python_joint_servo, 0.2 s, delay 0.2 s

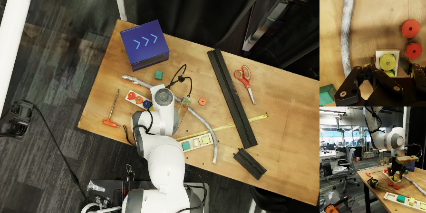R joints -16 21 14 -129 -9 148 -62, 543 -17 27, 0 -1 -100, -91 41 -1, 56. Camera 332 -14 1374, 17 1 -99, 6 -100 0
arm.servo_j([-0.288, 0.363, 0.245, -2.246, -0.154, 2.590, -1.085])
arm.gripper.move(0.056)

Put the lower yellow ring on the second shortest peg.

arm.servo_j([-0.292, 0.363, 0.254, -2.246, -0.142, 2.588, -1.088])
arm.gripper.move(0.055)
